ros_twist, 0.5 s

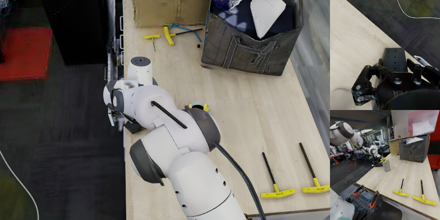R 653 248 21, -12 13 -98, 79 61 -1, 79. Camera -76 181 1197, 56 -4 -83, -9 -100 -1

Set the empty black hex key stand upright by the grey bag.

twist: {linear: {x: 0.040, y: -0.032, z: 0.000}, angular: {x: -0.01, y: 0.00, z: -0.25}}
gripper: {position: 0.039}
